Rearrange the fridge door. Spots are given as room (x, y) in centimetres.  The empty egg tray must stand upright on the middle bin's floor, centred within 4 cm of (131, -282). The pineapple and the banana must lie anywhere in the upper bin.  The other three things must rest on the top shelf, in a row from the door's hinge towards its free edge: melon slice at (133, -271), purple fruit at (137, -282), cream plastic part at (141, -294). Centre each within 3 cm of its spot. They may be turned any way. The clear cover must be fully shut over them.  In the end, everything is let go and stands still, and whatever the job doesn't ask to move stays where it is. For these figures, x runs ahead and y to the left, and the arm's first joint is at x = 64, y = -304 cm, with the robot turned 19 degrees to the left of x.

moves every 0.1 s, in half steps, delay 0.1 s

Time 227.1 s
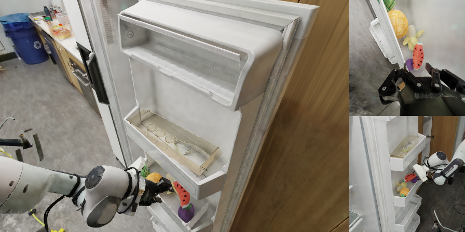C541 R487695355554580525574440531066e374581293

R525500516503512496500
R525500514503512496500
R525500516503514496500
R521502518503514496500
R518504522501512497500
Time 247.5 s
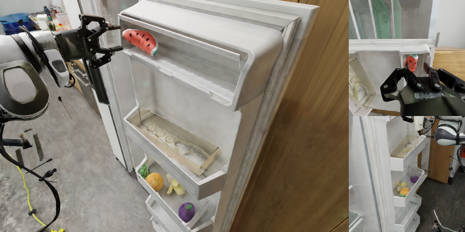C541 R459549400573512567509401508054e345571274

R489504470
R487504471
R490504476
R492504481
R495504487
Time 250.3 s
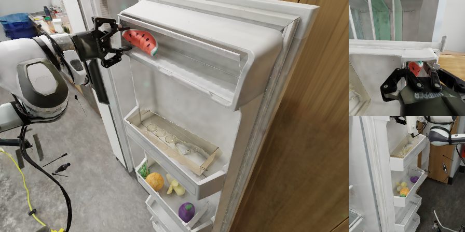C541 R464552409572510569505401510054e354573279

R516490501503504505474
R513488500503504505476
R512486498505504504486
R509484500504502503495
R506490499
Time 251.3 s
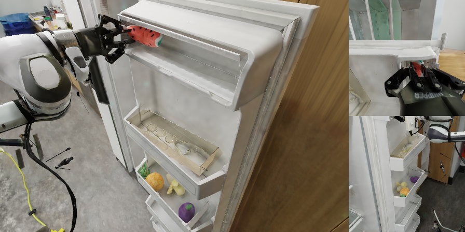C541 R466550410572511569508401508028e358573278

hold
R504504495
R509504491
R513504486
R517506484
R517506484
R513508486
R511508490
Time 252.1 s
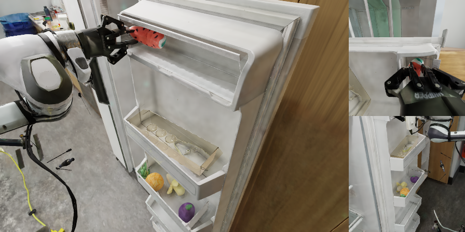C541 R469550407573511567508401507028e359573278

R506508494
R501508497
R497508499499496498520
R496506500499496498520
R496506500499496498518
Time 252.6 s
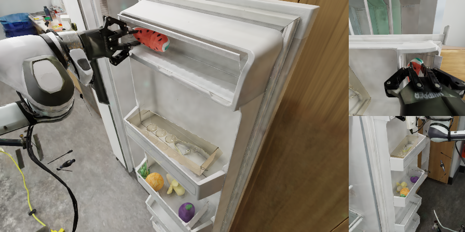C541 R471551406574511567508401507035e359573278

R496506500499496498509
R496506500
R497504499
hold
hold
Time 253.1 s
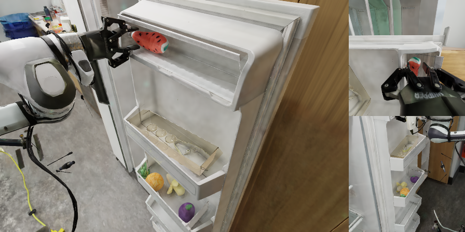C541 R470551406572511568508401508048e359573278

hold
hold
hold
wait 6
R497500495
R493500490
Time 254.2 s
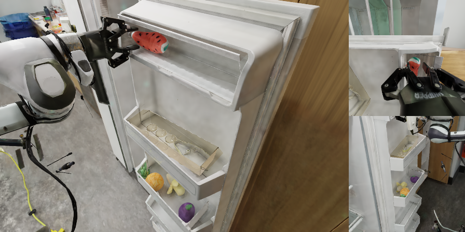C541 R470551406572511568507401508048e358573278

R484498486
R476498485
R469498480
R465500476
R459504470
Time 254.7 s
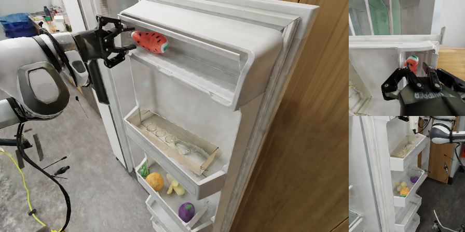C541 R468550403573511568508401507048e353572277

R454506465
R457518462489498501500
R461532460484498504500
R461552453472496508500
R462572445464494510500
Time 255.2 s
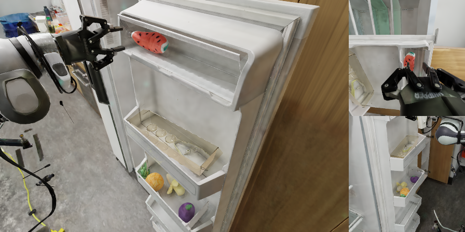C541 R461548395573511568507401509048e344571271

R464586444460490510508
R466596444459488508508
R470602448460486505506
R474610455461484503506
R477614460462484502506
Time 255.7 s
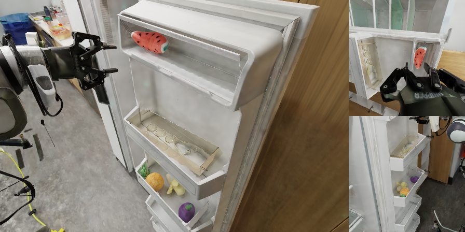C541 R458558381569526567510404527056e338571258

R477616465463482499506
R478596480470484500500
R479596482471484497506
R479598482470484495506
R482606478468484494505
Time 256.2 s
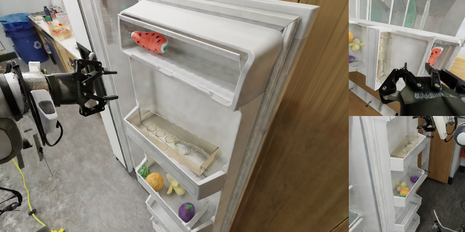C541 R457573372566536566507410542066e337572249

R482588487473486496500
R482588487475486495506
R485592488474484493506
R484600483472484490506
R486584491477486490500
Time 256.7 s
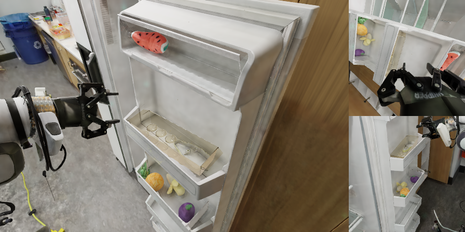C541 R457588365563543565502416554074e336573244

R486584491478486489505
R488588490476484488505
R491596487473484487505
R492580493477486487500
R493580495476486485506
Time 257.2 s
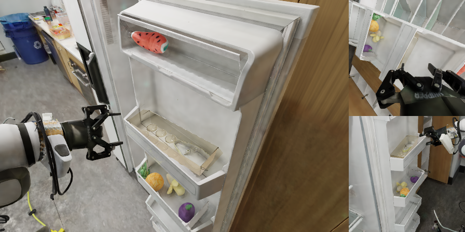C541 R458603359562547563496422562080e336574241

R493584495475486484506
R495594491474486485505
R495580496477486487500
R501582497475486486500
R506586499474486485500
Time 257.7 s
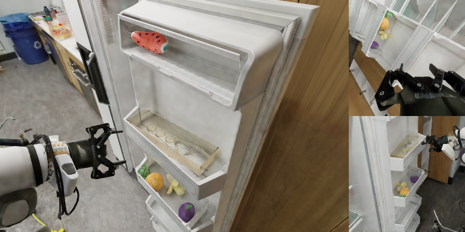C541 R458617353562550560490429569086e337574240

R511598499473486483500
R510584506476488485500
R517588507476488485500
R522592507474488485500
R528600506473488483500
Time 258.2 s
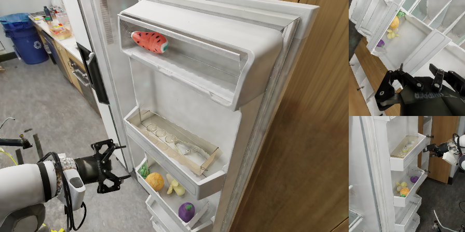C541 R460630349563551558483436575086e340573243

R524586507476488485500
R527590513476488488500
R532592517474488489500
R539600518473486487500
R532586522476488488500
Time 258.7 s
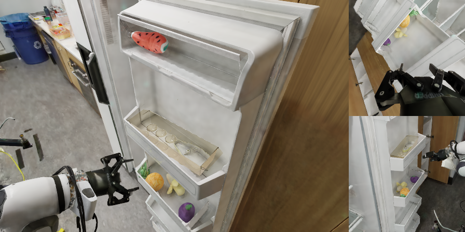C541 R465644346565553554477446581086e346571251

R536588526475486491500
R542590532473486492500
R551594536472484490500
R545578537476486493500
R551584541476486493500
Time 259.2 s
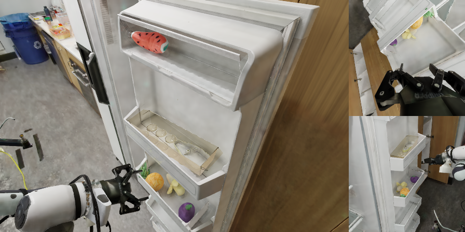C541 R471658345566556549473456586086e356571261

R555586543474486493500
R560594545472484494500
R550580544476486497500
R553584544476486497500
R555588543475486495500
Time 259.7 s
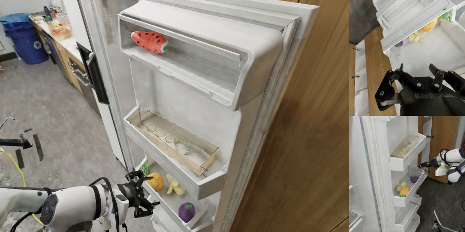C541 R479670346566561544469468590086e367573271

R559596543472484494500
R550586544475486495500
R551588545473486496500
R554592546469484496500
R557598547464484496500
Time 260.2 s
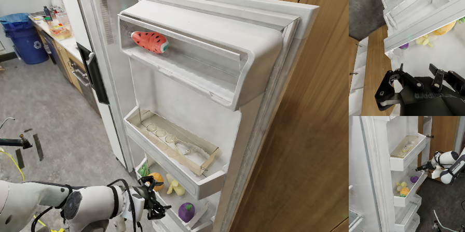C541 R488682347566565538466480592086e376578281

R544584545470486498500
R542582546466486500500
R537578544462486502500
R536574542461486503500
R527562542469488501500
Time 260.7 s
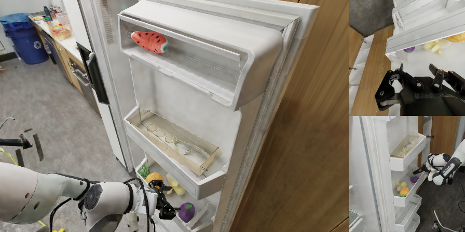C541 R496693348565570529463496593086e381584292

R522558541470488500500
R517558536469490501500
R515556533469490501500
R512552535471490502500
R509550534473492501500
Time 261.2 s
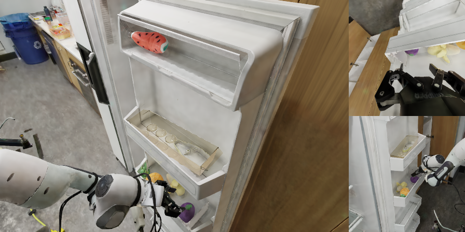C541 R500699350565573520462509592086e380589302

R509550529473492501500
R506548528473492501500
R506548528476492501500
R504542529480492501500
R503536528483492502500
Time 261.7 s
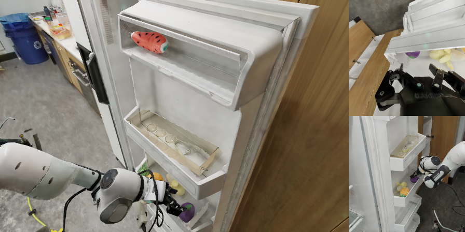C541 R501702350565575513462518591086e378593309

R500530525486494503500
R499528523488494502500
R495526525490494503500
R495528525490492503500
R496524522492494502500
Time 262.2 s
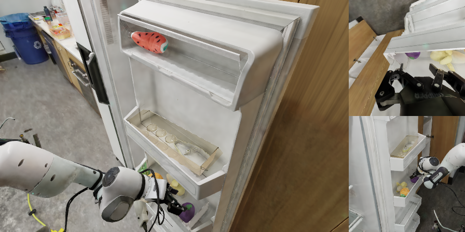C541 R502704351565575511461521590086e377595312

R499518516494494501500
R500510509
R500504504
hold
hold
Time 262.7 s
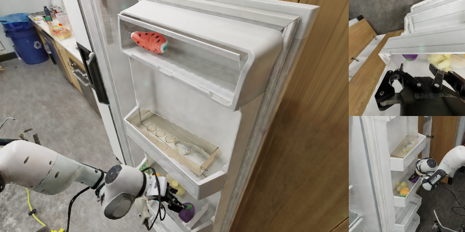C541 R502707354565576510459524588086e377597314

hold
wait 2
R499496498
R497496499
R497494499
R496494500
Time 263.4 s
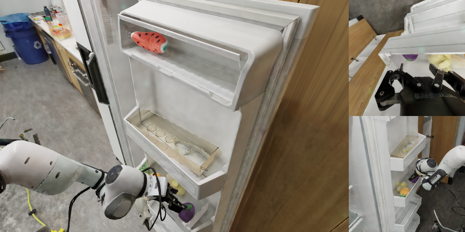C541 R502707354565576510459523588086e377597314

R496496500
R495498498
R496502497
R495504496
R495504496
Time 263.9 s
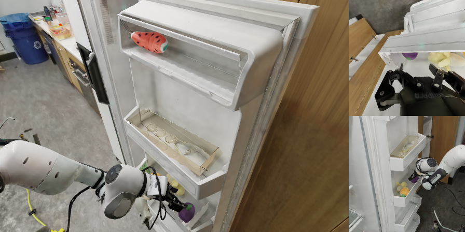C541 R502706354565576511458523588086e377597314

R496502497
hold
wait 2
R504516495489498506500
R510532493480494513500
R518544491473492517500
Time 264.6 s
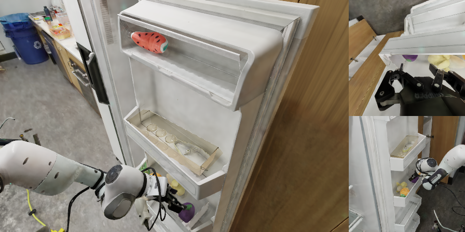C541 R501708353563577509457524587086e378597313

R530546493468490517500
R537548494467490515500
R539548497470490511500
R537542501479494507500
R534542505484496504500
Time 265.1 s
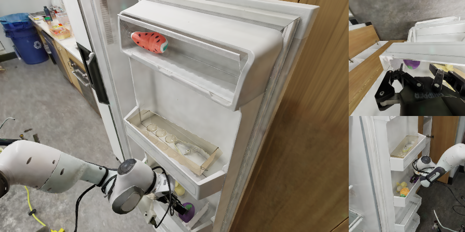C541 R502714350552585498448533579086e381598313

R532538506488496502500
R528534506491498500500
R528532506493498499500
R527532504495500498500
R525530505
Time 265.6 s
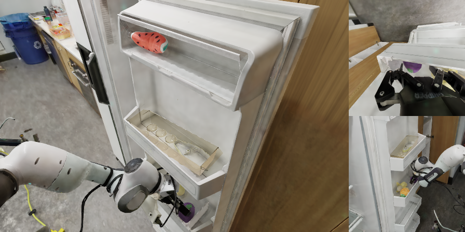C541 R504718349550587495446535576086e383601315

R525528505
R522522507
R520520508
R521514505498500496460
R522512502498500496460
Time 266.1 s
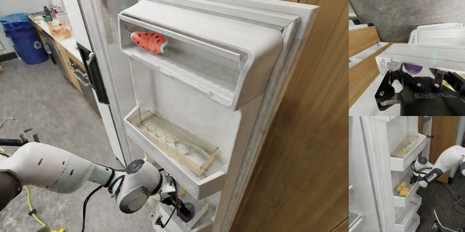C541 R504720349549587495445536576085e384602315

R522512502498500496460
R521512505498500496460
R517514507498500496460
R511516512498500496460
R509518513498500496460
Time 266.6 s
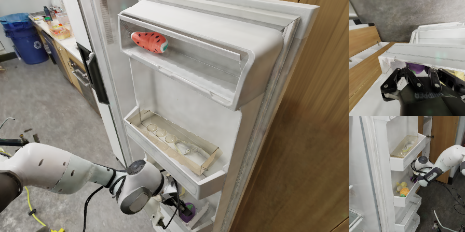C541 R506719348550587494446536576053e385602315

R508516511498500496460
R506514511499500498460
R502516508
R499516507
R497516506
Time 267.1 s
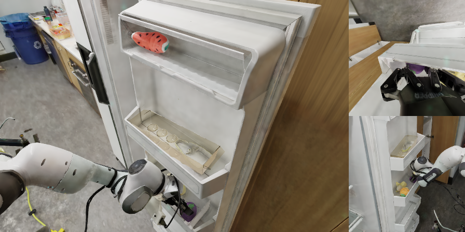C541 R508719348551586494446537575053e385604316

R496514505
R496514505
R494514506
R493514504
R493514504
R493514504
R493514504
R496502505502502499490
R497488506
R498470508507502492490
R498454510511502487490
R498440508517502484490
R495434498520504483490
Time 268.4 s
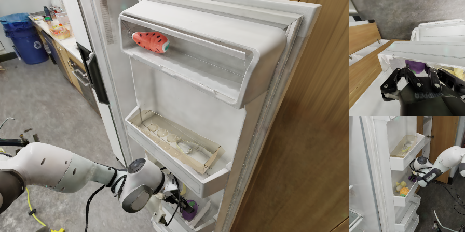C541 R509717351554584496446538575052e385604316

R493444486516506487490
R489456479511506492490
R489468479509506495490
R488474481508504498490
R491476482506504499490
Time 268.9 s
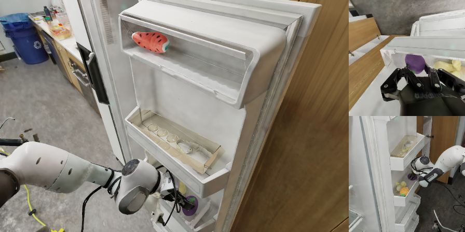C541 R509713352558581501448537577052e383602315

R492476484506504499490
R493478486506504499490
R493484490
R493492495
hold
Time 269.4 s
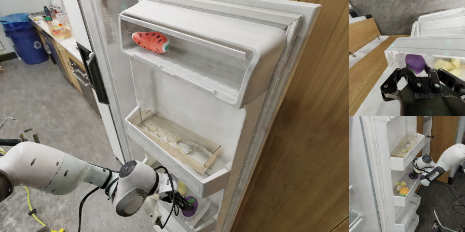C541 R508710350559581502449535579052e382599313

hold
R504504503
R505502502
R507502501
R507502501
R507502501
R507502501
R507502501
R507502501
R506500511505498497490
R506500520512496493490
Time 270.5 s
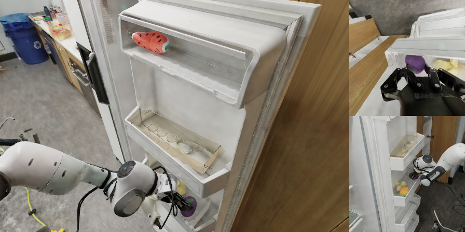C541 R507709350559581503450534579052e382598313

R502498526520494491490
R496498527525492491490
R487490518529490491490
R481478512531488490490
R470442500531486490490
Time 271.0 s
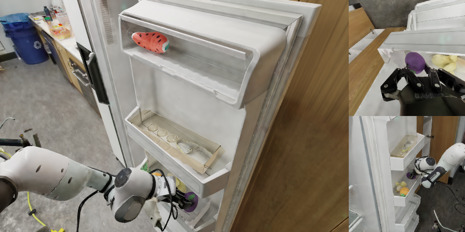C541 R509709355565575515449527581052e386598310

R460410489529484491490
R441382475523484492490
R423366462519484492490
R401360455515486494490
R385360450513486495490
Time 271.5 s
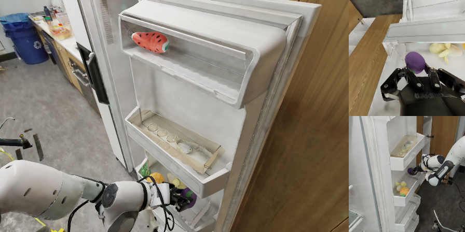C541 R506694352569565532446517582052e389590295

R402400461508490498490
R401402458505490497490
R398398457506490494490
R392382455504490491490
R386370452506490490490
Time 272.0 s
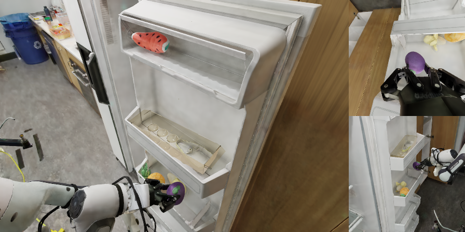C541 R493674346570559540443512582052e376577279

R409402460503492494490
R411402464503492496490
R414398466499494498490
R418378473499494498490
R420358477500492500490
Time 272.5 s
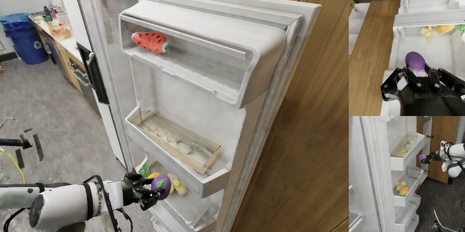C541 R481653341572553545442511581052e358571263

R428348484498492501490
R436346486498494501490
R448346496500494500490
R458348506500494500490
R471350518502492499490
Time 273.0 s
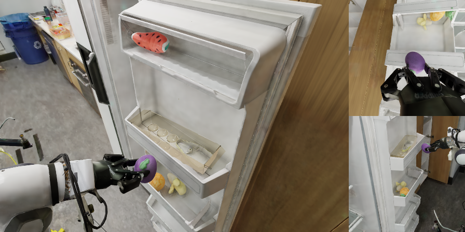C541 R472624340572550549440509579052e338572249

R481352524504492500490
R489352531504492500490
R492352540507490501490
R499352546507488501490
R505354552510488502490
